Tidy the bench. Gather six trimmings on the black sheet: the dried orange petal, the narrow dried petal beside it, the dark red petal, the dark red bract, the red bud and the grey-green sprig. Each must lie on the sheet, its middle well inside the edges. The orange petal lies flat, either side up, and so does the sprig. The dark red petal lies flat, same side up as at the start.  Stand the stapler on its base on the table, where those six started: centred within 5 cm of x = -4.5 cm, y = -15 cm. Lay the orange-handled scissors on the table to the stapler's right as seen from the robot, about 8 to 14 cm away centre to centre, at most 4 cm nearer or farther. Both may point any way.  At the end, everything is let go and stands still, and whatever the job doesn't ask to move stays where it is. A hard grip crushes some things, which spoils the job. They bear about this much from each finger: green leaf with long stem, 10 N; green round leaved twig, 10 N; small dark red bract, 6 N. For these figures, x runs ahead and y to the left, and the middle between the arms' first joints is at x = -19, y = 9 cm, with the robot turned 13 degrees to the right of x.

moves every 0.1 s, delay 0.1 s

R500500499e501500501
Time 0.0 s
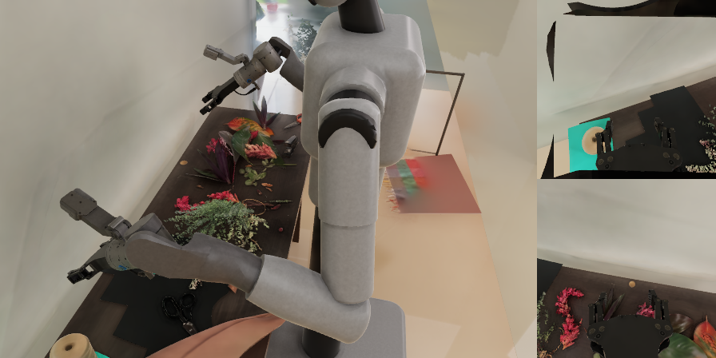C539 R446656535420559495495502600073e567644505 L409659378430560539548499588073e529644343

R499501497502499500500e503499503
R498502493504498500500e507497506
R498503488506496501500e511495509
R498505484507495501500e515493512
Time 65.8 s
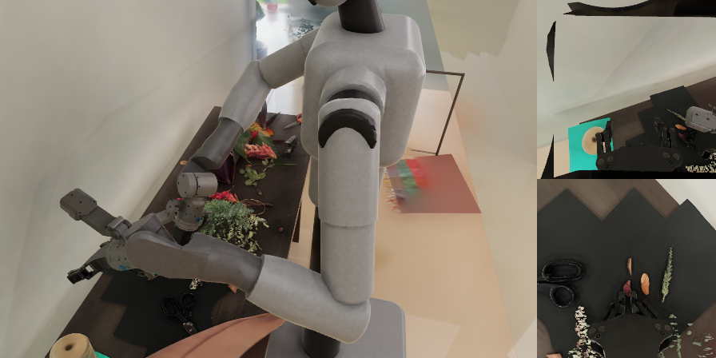C539 R436712415466591478443499582010e495614492 L409659378430560539548499588073e529644343

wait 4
R500501500
R500502500
R500501500500500500514
R500499499500500500514
R500498498500500500510
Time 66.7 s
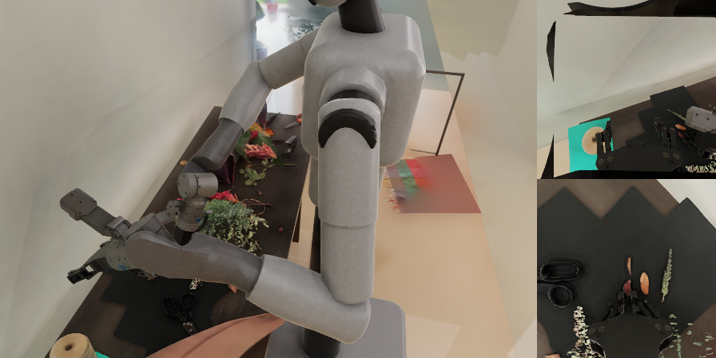C539 R436713416466591478444499583017e495615492 L409659378430560539548499588073e529644343

R500496498e503504502
R500487500e503502508
R502480501
R500469507
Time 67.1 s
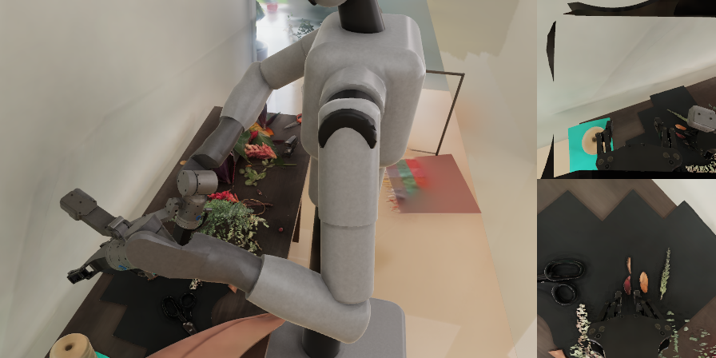C539 R437709416466592478444499583023e495614496 L409659378430560539548499588073e529644343

R498461512
R497456524499501501500
R500453531e508487543
R502455540499501502500e513488547
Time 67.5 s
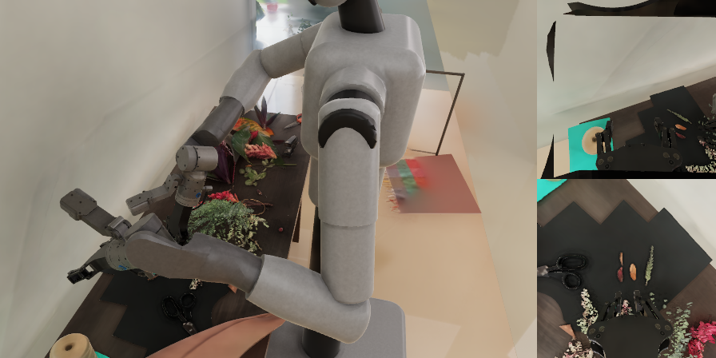C539 R437695423467592478444500583023e496610505 L409659378430560539548499588073e529644343

R506458540
R509469538
R509476532499501502500
R511481530
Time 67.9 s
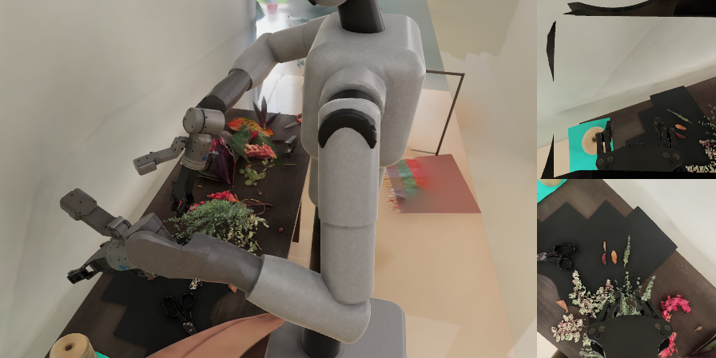C539 R440681438465591477445500584023e501605522 L409659378430560539548499588073e529644343

R507487519
R509491520
R515493525
R518493532
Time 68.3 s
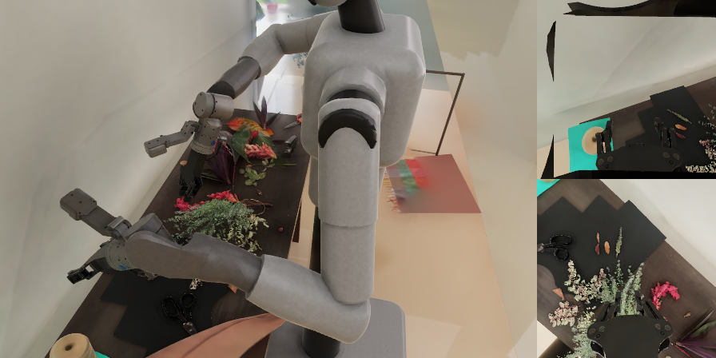C539 R445676448464590477446500584023e508602532 L409659378430560539548499588073e529644343

R512495520
R515499519500501501500
R521502521
R527505526
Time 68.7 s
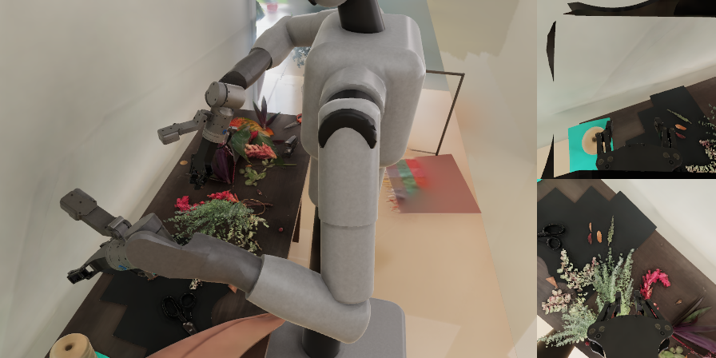C539 R452675459462590478447499585023e517599541 L409659378430560539548499588073e529644343

R518503516
R520505514499501500500
R527507516
R534510520
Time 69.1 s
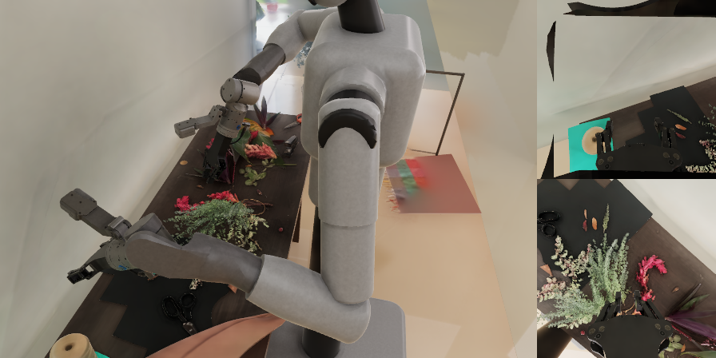C539 R460677467461589477447499585023e527597547 L409659378430560539548499588073e529644343

R523506512
R524507508
R530509508499501500500
R537512509
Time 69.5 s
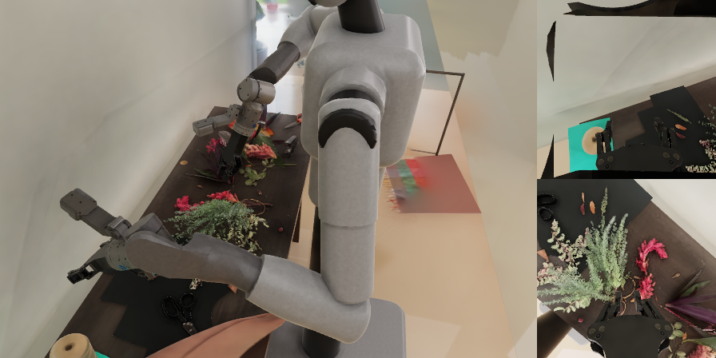C539 R470679472461589478448498585023e536595551 L409659378430560539548499588073e529644343

R526508505
R526509500498500498500
R531511497497499498500
R539514496496498496500
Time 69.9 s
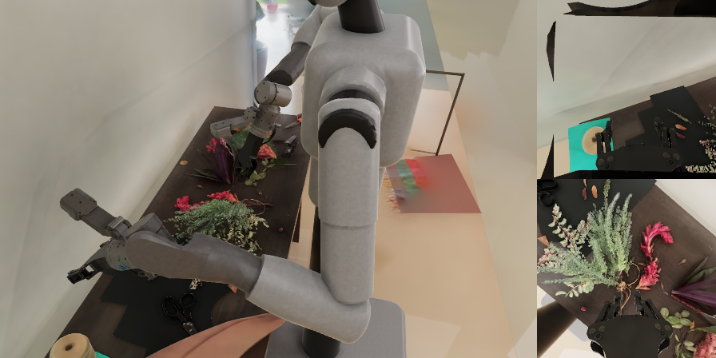C539 R480682473461589476448500585023e544593553 L409659378430560539548499588073e529644343

R526510497497499497500
R524511493497500498500
R527513486496499499500
R534516483495498498500
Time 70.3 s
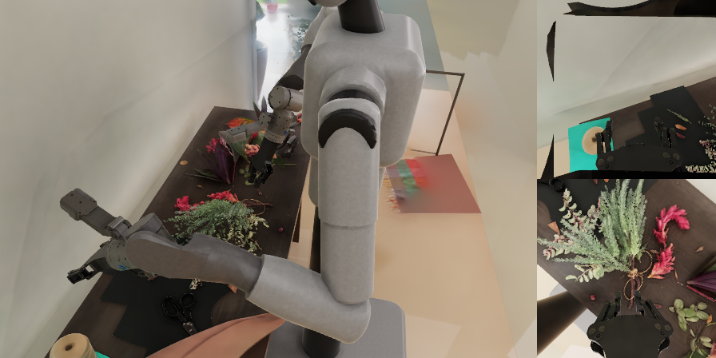C539 R492687470464589471447505584023e549594554 L409659378430560539548499588073e529644343

R524511488496499498500e510507499
R521513486500501500500e504516496
R520517481502503504500
R527520472501503505500
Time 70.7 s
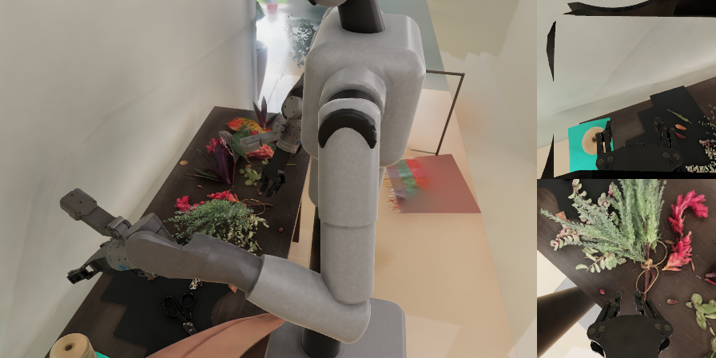C539 R499693465460587471448504585023e551599552 L409659378430560539548499588073e529644343

R521514481
R517515484501501498500
R509517487502501499500
R511517484502501498500
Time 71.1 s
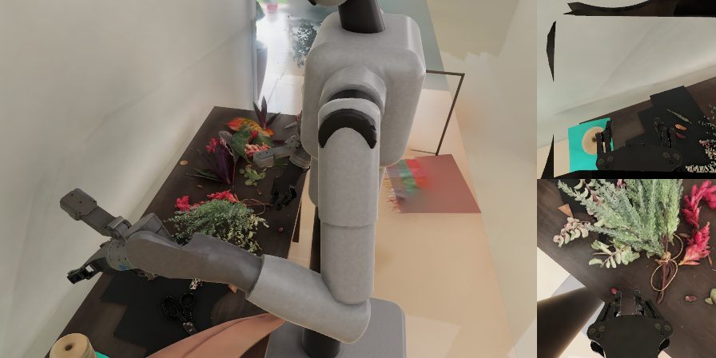C539 R505698459458587474450501587023e548607549 L409659378430560539548499588073e529644343

R509515488
R507510490
R504509495
R502509496
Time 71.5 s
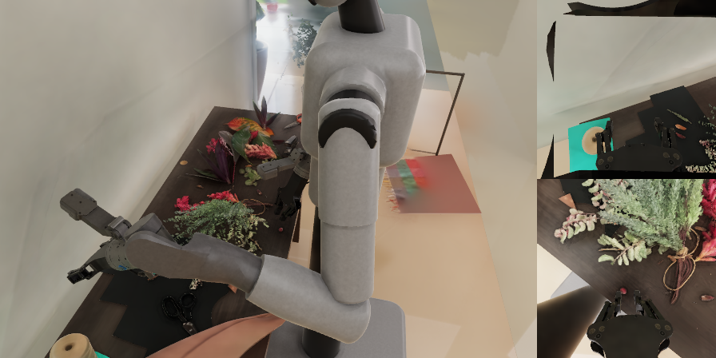C539 R508703455459588476451500587023e546614545 L409659378430560539548499588073e529644343

R502508496
R502507496
R502507497
R502507497
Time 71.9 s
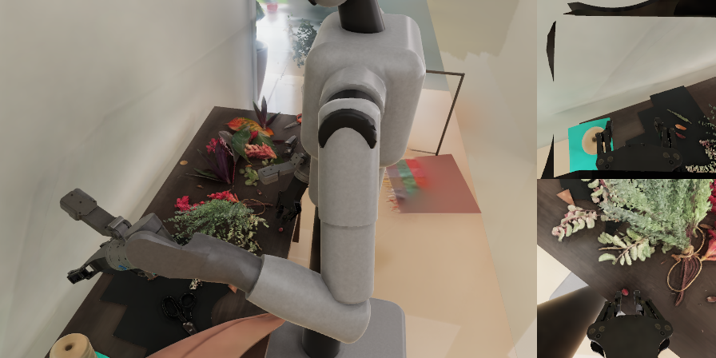C539 R508706455458588477451500587023e546616544 L409659378430560539548499588073e529644343

R502507497
R502505497
R502503497
R501501497
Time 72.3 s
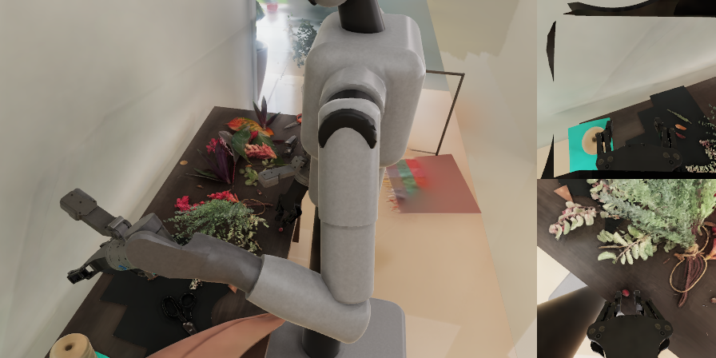C539 R508708454459588477451500587023e545617543 L409659378430560539548499588073e529644343

R501500498
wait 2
R500503498
R499505497500500499500
R498505498
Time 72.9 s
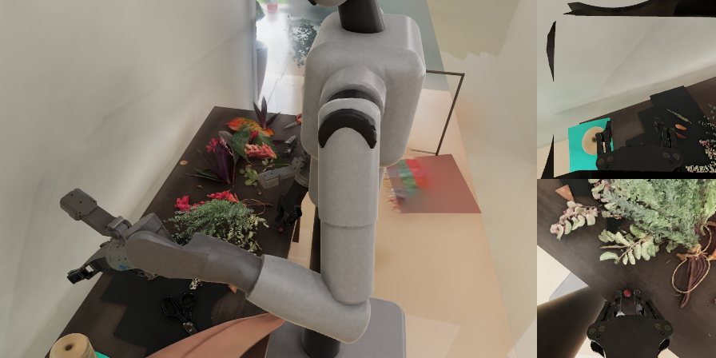C539 R508709453459588476451501587023e545618542 L409659378430560539548499588073e529644343

R498505499
R499506500
R499506499
R499506499
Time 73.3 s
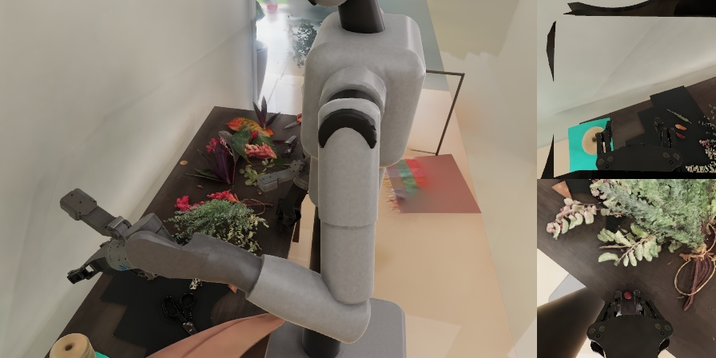C539 R508711453459588477451500587023e544619541 L409659378430560539548499588073e529644343

R499506499
R500506500
R500504500
R501503500
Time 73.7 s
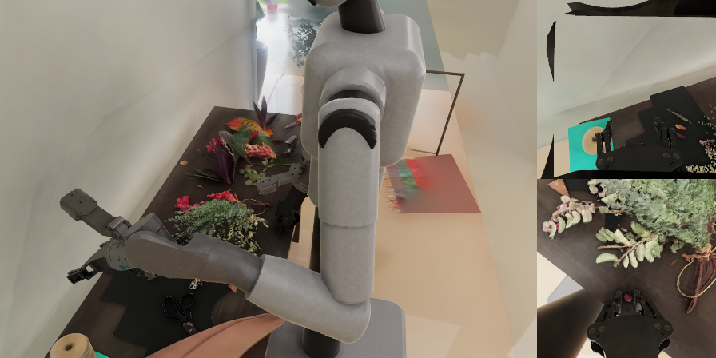C539 R508713453459588477451500587023e544619541 L409659378430560539548499588073e529644343

R500502499
R500502499
R500502500
R500500500
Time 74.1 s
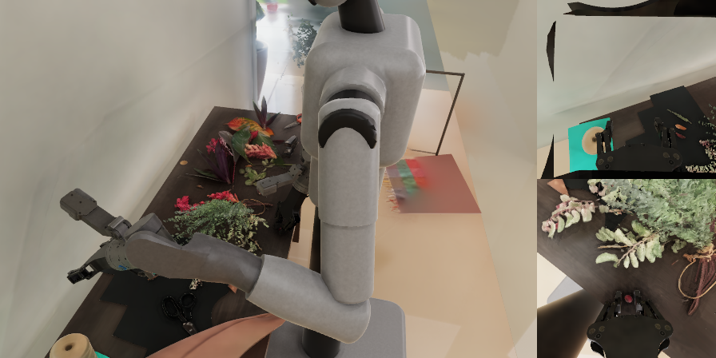C539 R507714453459588476451501587023e544620540 L409659378430560539548499588073e529644343

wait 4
R500501500
R500502500500500500486
R500503500500500500486
R500502500500500500490
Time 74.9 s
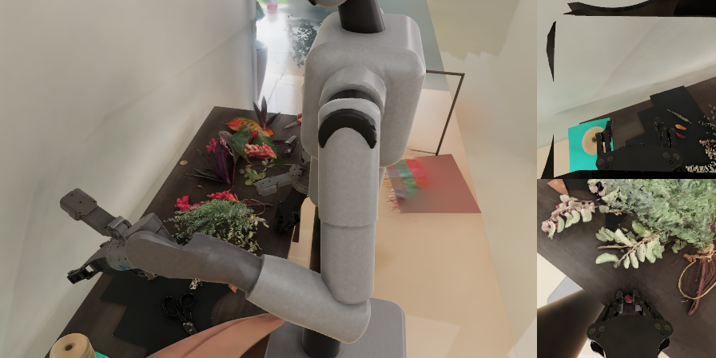C539 R507714453459588477451500587015e544620540 L409659378430560539548499588073e529644343

hold
hold
R500500500
R500496500
R500493500
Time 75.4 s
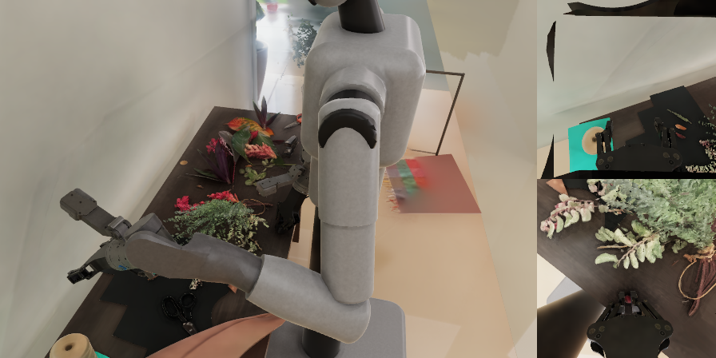C539 R507714453459588477451500587011e544620540 L409659378430560539548499588073e529644343

R499484500
R497476501
R497483501
R497493501
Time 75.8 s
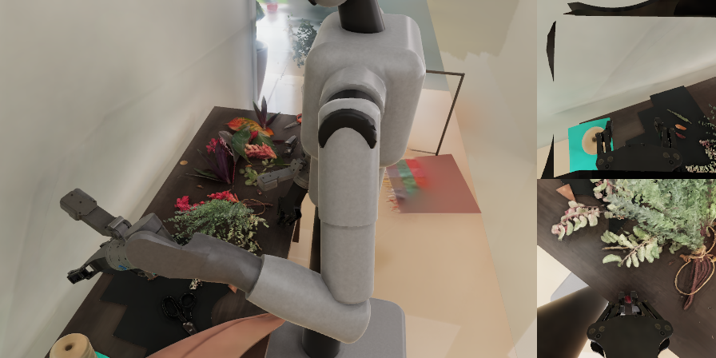C539 R508708452460588476451501587011e544618542 L409659378430560539548499588073e529644343

R497498502
R497498501
R498499501
R498499501
R498499501
R498499501
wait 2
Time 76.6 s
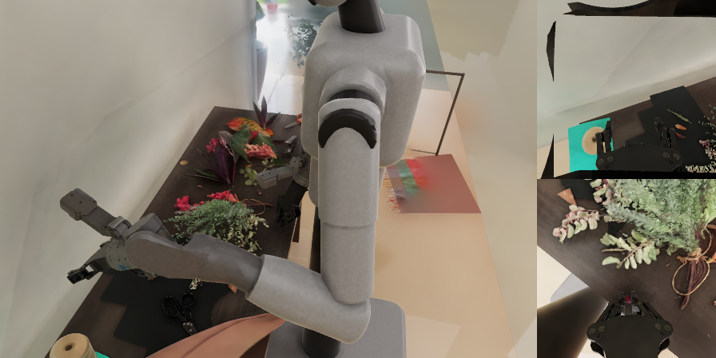C539 R507707453459588477451501587011e545616544 L409659378430560539548499588073e529644343

hold
R495487509
R491474517
R482466525497499501500
R476464530495497501500
R466464534496497500500
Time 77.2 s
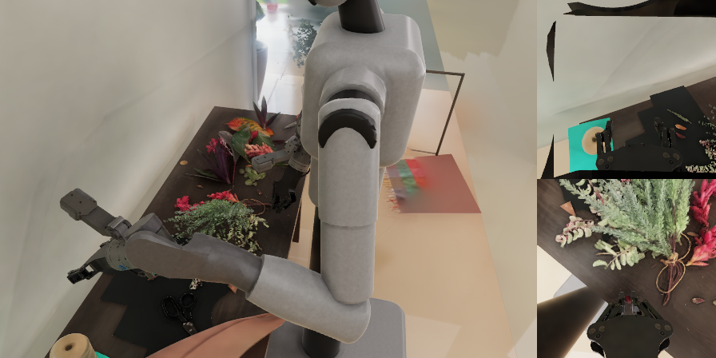C539 R503697460460588473449504586011e547607549 L409659378430560539548499588073e529644343

R460465531496496498500
R452465524501499501500
R447467520505503504500
R447466503504502505500
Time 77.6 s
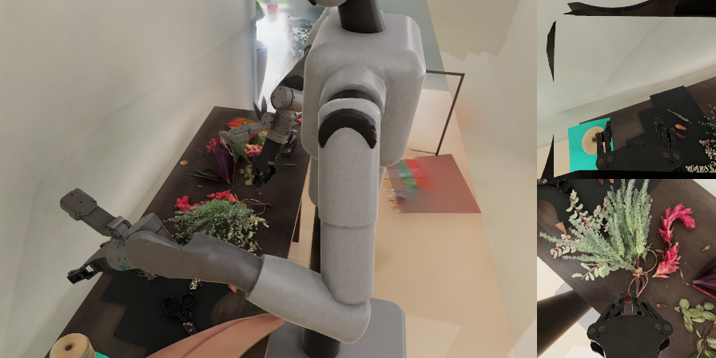C539 R486682471462588471448505585011e548594554 L409659378430560539548499588073e529644343

R447467495503501506500
R449467485501500505500e469513491
R452468481e466514488
R460474477499499502500
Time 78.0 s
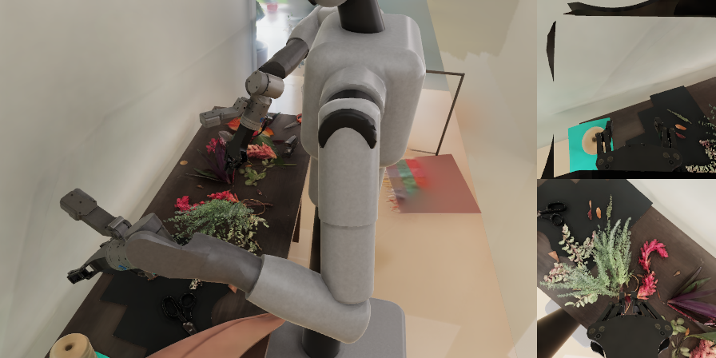C539 R466670467458587474448500586011e537596551 L409659378430560539548499588073e529644343

R467480478
R472484478
R481489485
R482497482499499501500
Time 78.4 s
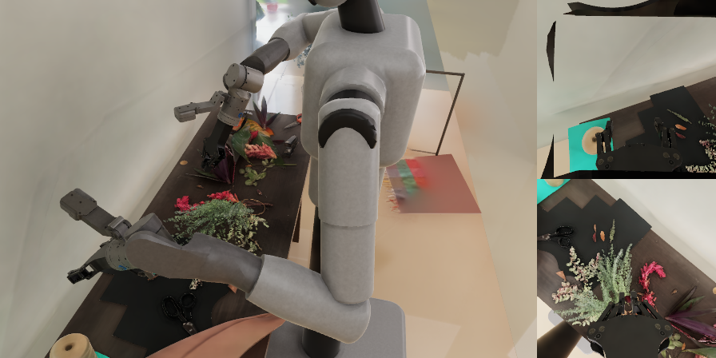C539 R455663460457586474448500585011e525600545 L409659378430560539548499588073e529644343

R479504477
R476506471
R486505481
R489509481499499500500
